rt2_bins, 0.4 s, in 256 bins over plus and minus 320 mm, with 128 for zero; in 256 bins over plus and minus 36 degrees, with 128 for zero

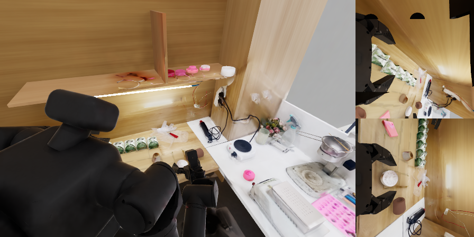R 445 -134 34, 60 63 -50, 72 -69 0, 92. L 372 333 117, 77 -24 -59, -27 -96 3, 108. Camera -157 -373 799, 74 33 -58, 41 -91 0

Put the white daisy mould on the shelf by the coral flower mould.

0 130 130 125 128 128 128 37 128 128 128 128 128 128 0
